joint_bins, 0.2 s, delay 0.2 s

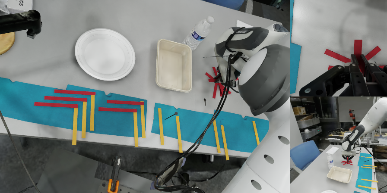R joints -9 53 -7 -91 9 145 43, 666 -180 59, 3 0 -100, 89 45 2, 11. Camera 53 246 865, 45 -17 -88, 27 -91 31

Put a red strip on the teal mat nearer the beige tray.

134 117 128 106 129 138 134 0
